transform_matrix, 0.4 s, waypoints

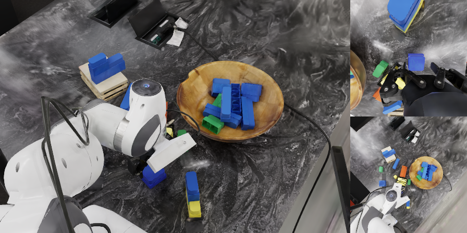R 293 86 59, -1 0 -100, -91 42 1, 83. Camera -258 -250 1070, 58 27 -77, 43 -90 0
matrix: -0.424 -0.906 -0.008 0.293 -0.906 0.424 -0.005 0.086 0.008 0.006 -1.000 0.059; gripper: 0.083

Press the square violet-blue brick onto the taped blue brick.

matrix: -0.422 -0.906 -0.004 0.295 -0.907 0.422 0.005 0.086 -0.002 0.006 -1.000 0.013; gripper: 0.084
